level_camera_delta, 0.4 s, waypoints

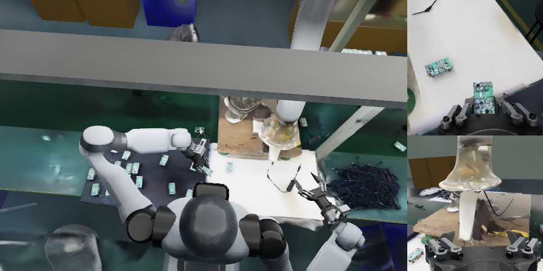R 482 1053 343, -32 25 91, 95 4 32, 90. L 39 1204 415, 44 87 -23, -46 0 -89, 33. Camera 1270, 1 89 46, 100 -2 0

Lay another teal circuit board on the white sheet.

L631521464499459498489
